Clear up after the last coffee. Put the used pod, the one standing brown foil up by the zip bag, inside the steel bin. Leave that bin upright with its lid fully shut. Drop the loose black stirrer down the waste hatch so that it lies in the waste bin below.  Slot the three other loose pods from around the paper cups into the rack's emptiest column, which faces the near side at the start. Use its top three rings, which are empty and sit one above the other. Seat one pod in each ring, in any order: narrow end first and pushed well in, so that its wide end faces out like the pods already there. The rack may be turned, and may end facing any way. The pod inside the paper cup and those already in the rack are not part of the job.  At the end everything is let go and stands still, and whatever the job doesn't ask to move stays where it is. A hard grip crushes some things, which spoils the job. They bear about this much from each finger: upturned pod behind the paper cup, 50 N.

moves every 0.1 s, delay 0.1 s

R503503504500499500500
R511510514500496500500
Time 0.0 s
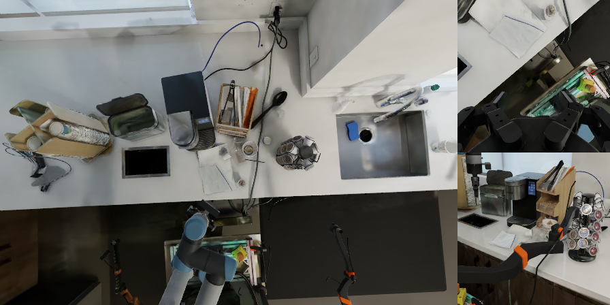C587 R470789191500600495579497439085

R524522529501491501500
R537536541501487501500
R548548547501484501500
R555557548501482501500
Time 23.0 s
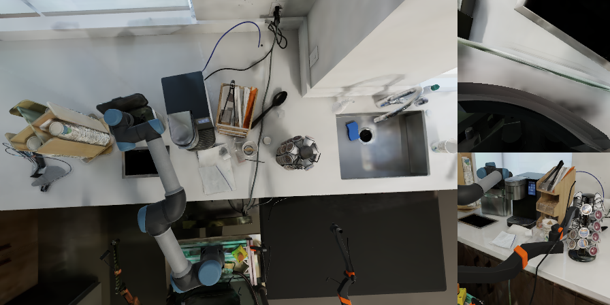C587 R377844309509599505417510445034

R502498501
hold
hold
hold
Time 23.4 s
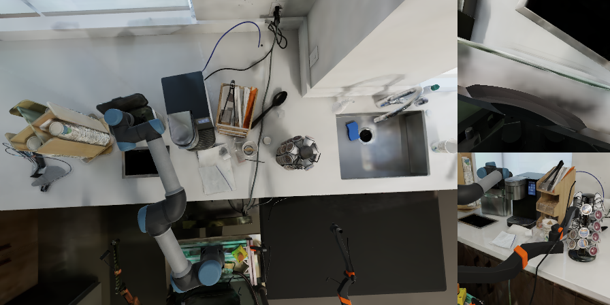C587 R378844309509599505417510445034

R501500500500500500529
R501500500500500500529
R500500500500500500529
R500499500500500500521
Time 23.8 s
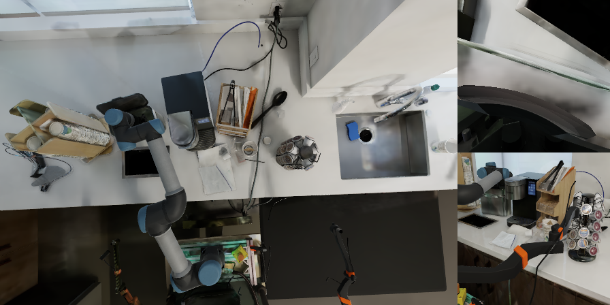C587 R378844309509599505417510445053

R500500500500500500509
hold
hold
hold
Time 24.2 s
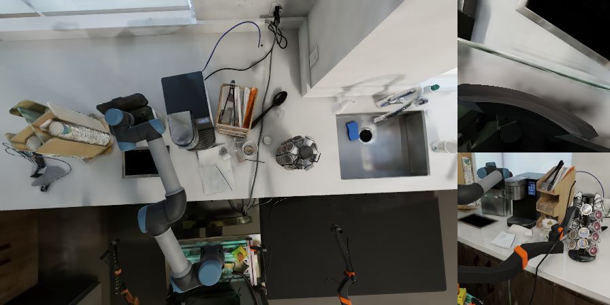C587 R378844309509599505417510445062

hold
R499483505504502501500
R497441515514506506500
R496383524526513511500
R497336523536517517500
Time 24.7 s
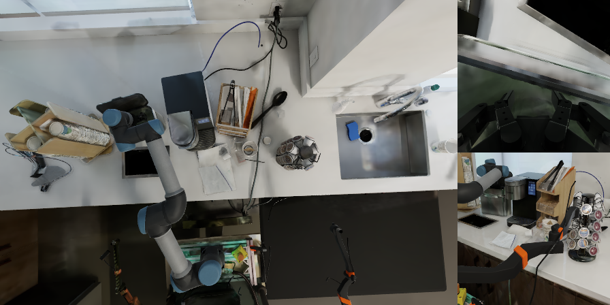C587 R377826314504598519413512453062

R499382513525512512500
R503380504525511514500
R506386497522510514500
R507383494523511515500
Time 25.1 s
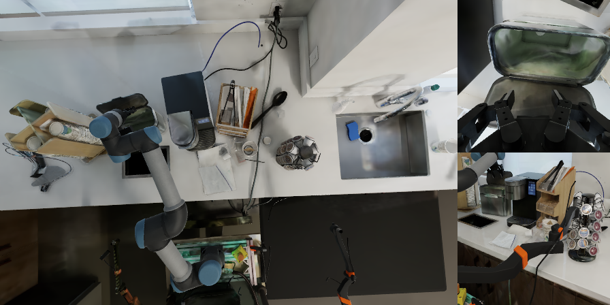C587 R377778317493585552404509472062

R504443495511505507500
R502486499503502502500
hold
hold
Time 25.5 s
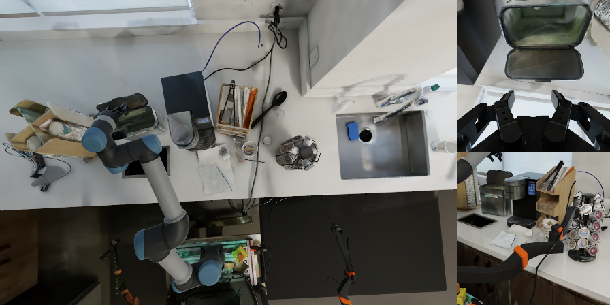C587 R379764316490579560403506477062

hold
R497507508501499501500
R490521526504498503500
R481540548507496505500
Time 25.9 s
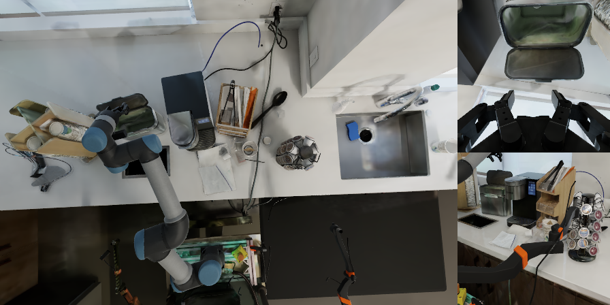C587 R377766318489578561403505476062

R477553559510495507500
R479554555510495507500
R486541538507497505500
R493522518503498502500
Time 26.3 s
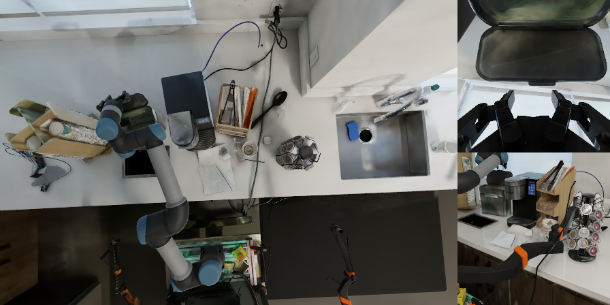C587 R370783337479569569404500471062

R498509506
R500503501
hold
hold
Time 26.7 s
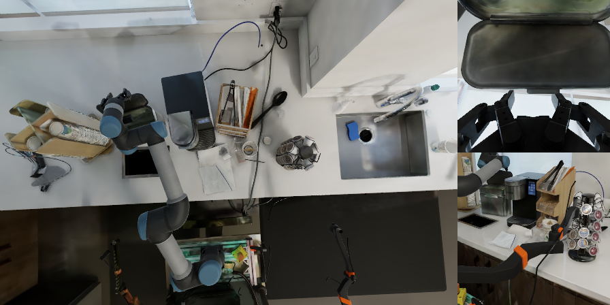C587 R370785338479569570404500471062

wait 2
R501502496
R503502491
R504500487
R504499487
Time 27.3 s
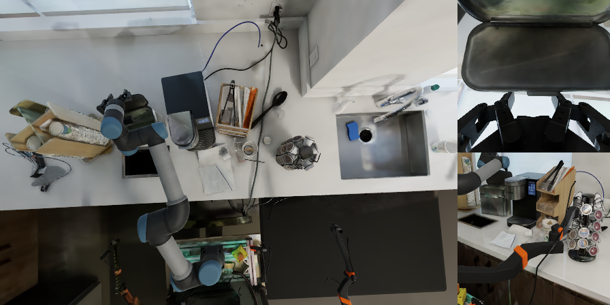C587 R371785336479569570404500471062

R504501487
R504502486
R504503486
R504503486
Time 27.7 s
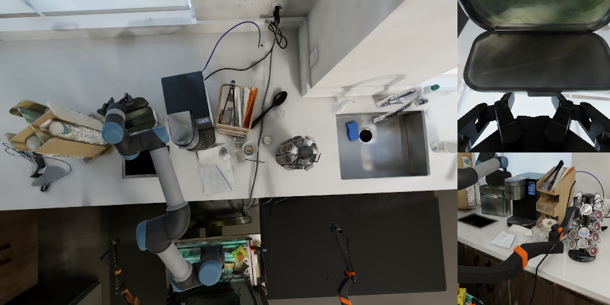C587 R372784332479568570404500471062

R504504486
R504503486
R504502486
R504500487
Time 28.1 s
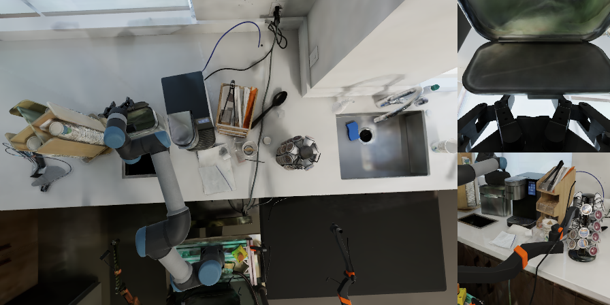C587 R374786327479569569404500471062

R502499490
R502498491
R502498491
R503498490
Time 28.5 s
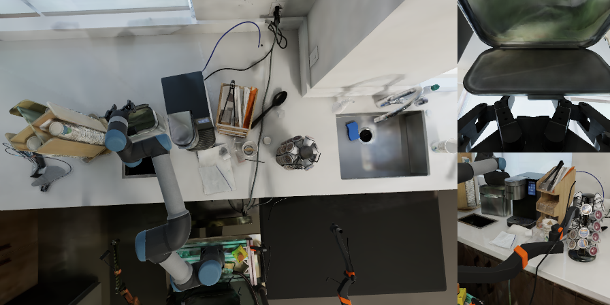C587 R375786324479569569404500471062

R502497491
R502496492
R502496492
R502495493
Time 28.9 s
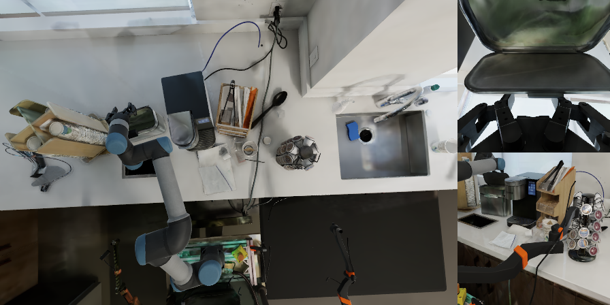C587 R375786321479569569404500471062

R501492494
R501487495
R501484495
R501482495
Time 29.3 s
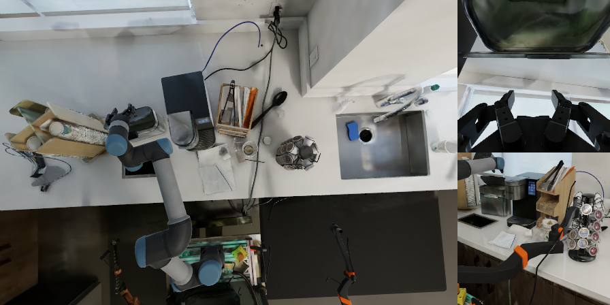C587 R376784320479569569404500471062

R500487497
R500491498
R500495499
R500495499
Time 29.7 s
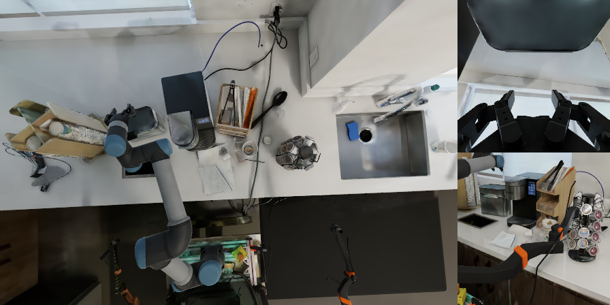C587 R376782319479569569404500471062

R500495499
R500495499
R500497499
R499498499
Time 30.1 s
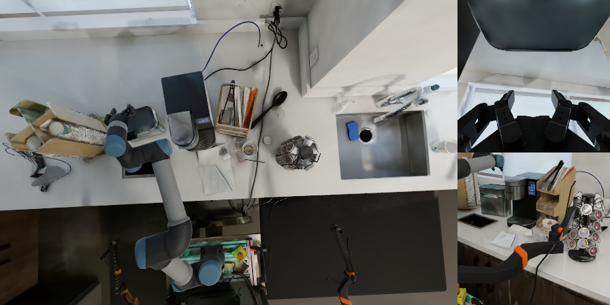C587 R376781319479569569404500471062

hold
hold
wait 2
R509498500500502501500
R535495498498508503500
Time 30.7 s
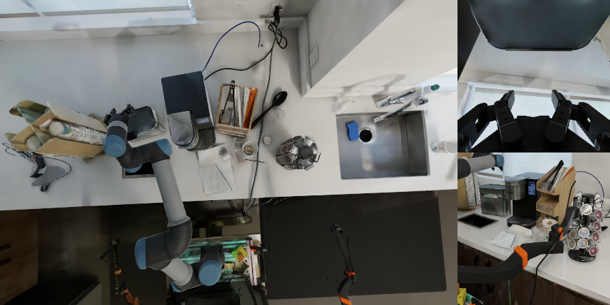C587 R376781319479569570404500471062

R572490494496516506500
R606488486493525509500
R629487475492531511500
R641491461492535513500
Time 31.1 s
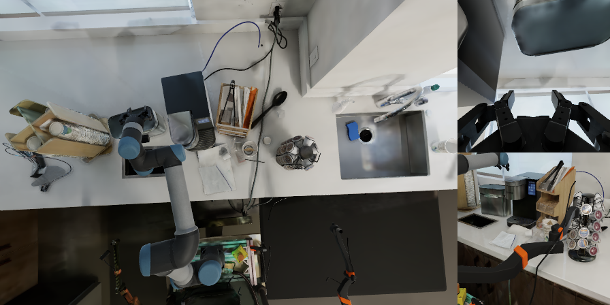C587 R408776314490572569401489497062

R643495446493537514500
R634501436494537514500
R616507431495535513500
R595510434496530511500
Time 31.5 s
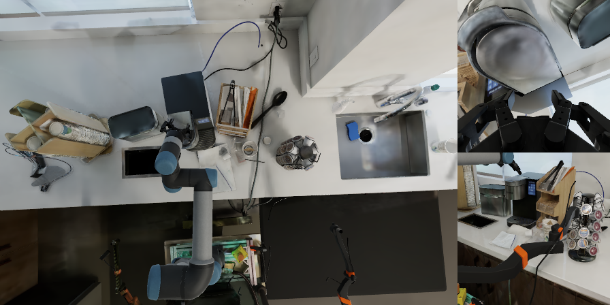C587 R456775292508577564413474541062

R570511444498524509500
R543509463498516505500
R520506483499508502500
R506504496
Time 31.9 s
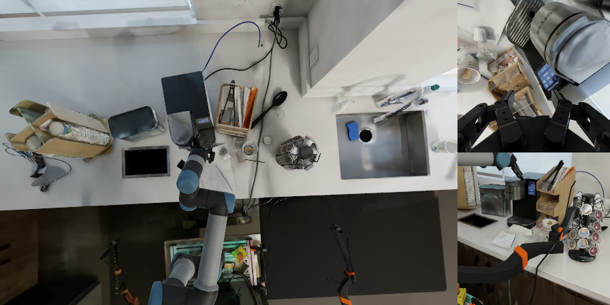C587 R474777277516579560427469560062

R502504500
R502503500
R502503500
R501503500
R500502500
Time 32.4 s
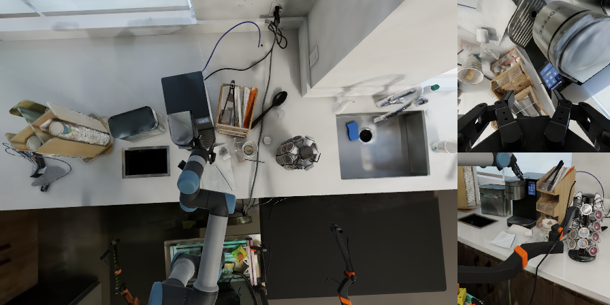C587 R475778277516579559427469561062

hold
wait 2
R505509502499502501500
R516530506497509504500
R533559510495519508500
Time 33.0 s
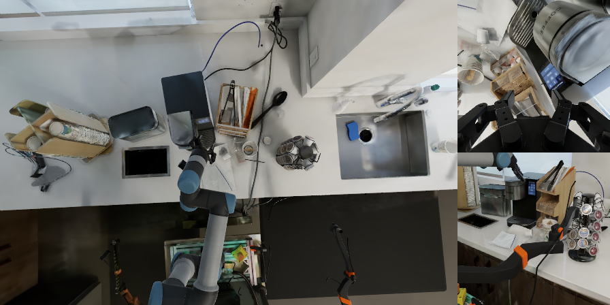C587 R476781278516580558429469563062

R548586510492529511500
R557603505491535512500
R560612498491538512500
R557610490492538510500
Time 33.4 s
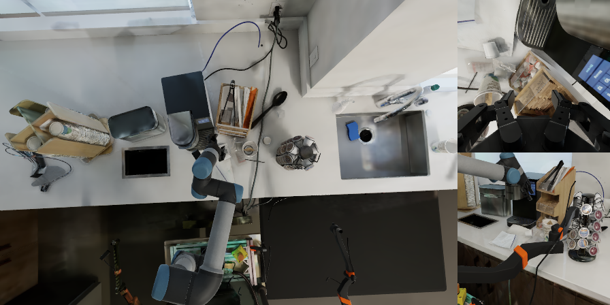C587 R495815280524588541465469588062

R551599484493535508500
R540579483494529505500
R526552487496519503500
R511523493498509501500
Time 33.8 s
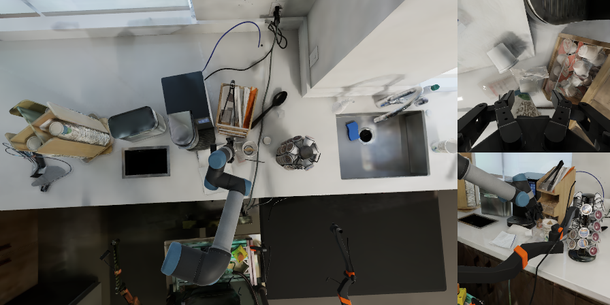C587 R510845274530592524502474597062

R503506498
hold
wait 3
R506513504500499500500
R516539512500498501500
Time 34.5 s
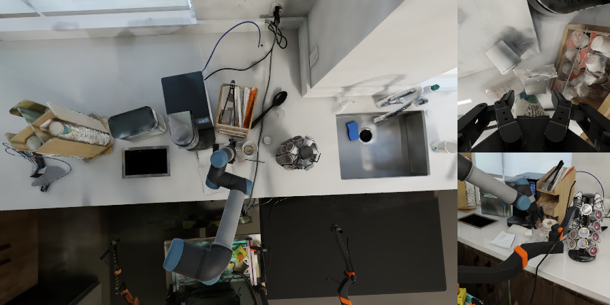C587 R511848274530593523504475597062

R521551514500497501500
R514535509
R505511503
hold
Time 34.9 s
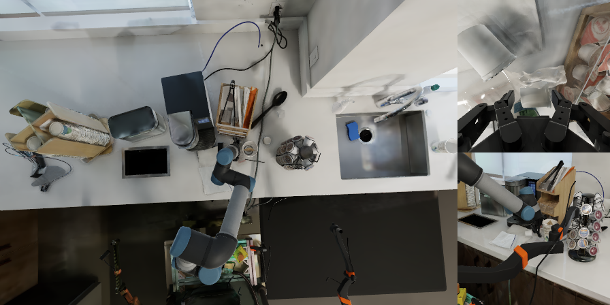C587 R516860277529593524502475597062

hold
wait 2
R500499500500500500460
R500499500500500500460
R500499500500500500460
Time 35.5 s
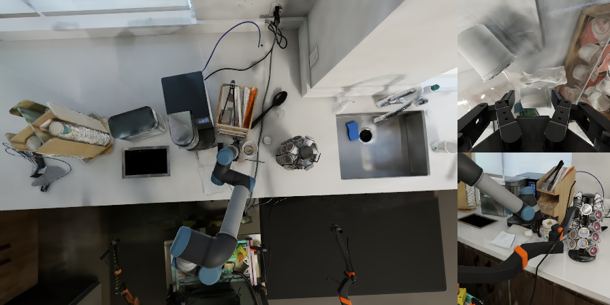C587 R516861277528593523502475597045

R500499500500500500460
R500500500500500500460
R500500500500500500460
R494487495500504502460
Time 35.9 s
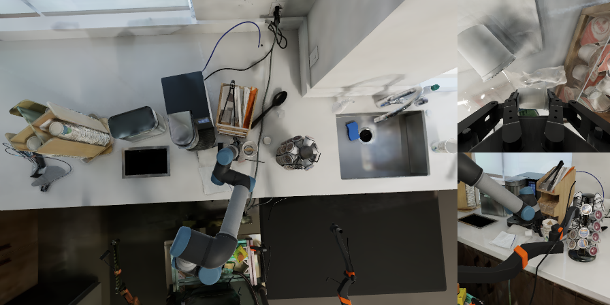C587 R516860277528593524502475597040

R480459481502514506490
R466434467503522509490
R467437466503521508490
R480465481501511504490
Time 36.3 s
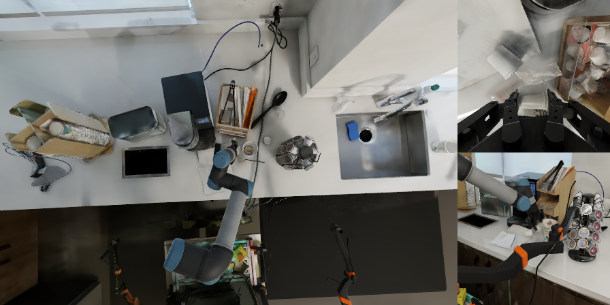C587 R507843268525595520524474593040

R493490494501503501490
R497500500
R498501500
hold
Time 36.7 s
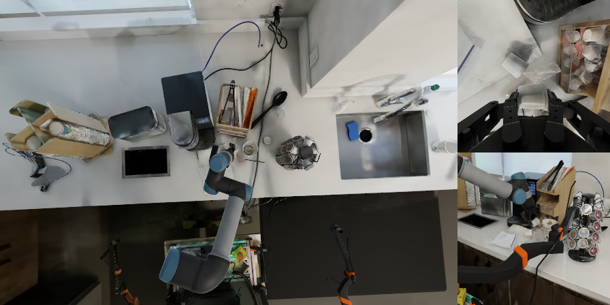C587 R506840267525595520527473592040

hold
R499500499500501500490
R500501498500504501490
R502503495500507502490
R504504493501511502490
R506506491501514503490
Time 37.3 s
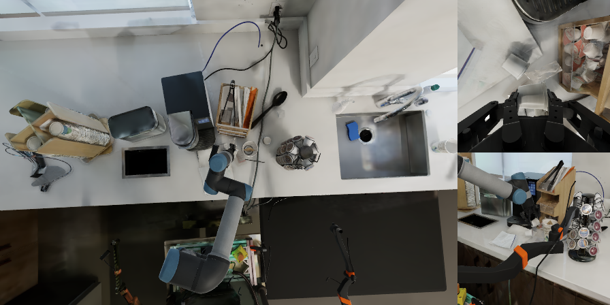C587 R506841265524595519534473590040

R508507489501518504490
R509508486501521505490
R510509484502524505490
R511509483502527505490
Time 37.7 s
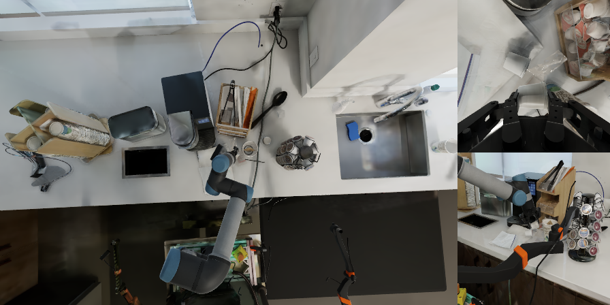C587 R508844261524596515556474579040

R511510482502529505490
R511510480502530505490
R511511479502531505490
R512511478502533505490
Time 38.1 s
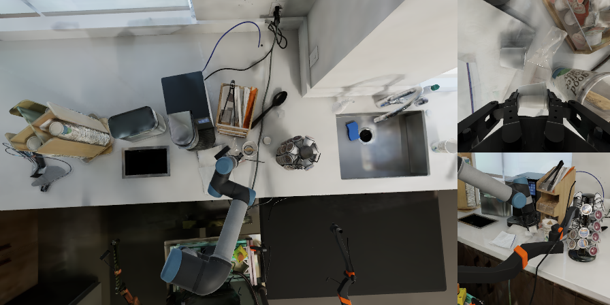C587 R512848255522597509582477552040

R511511478502534505490
R510511477501534504490
R510511477501534503490
R509510477501534503490
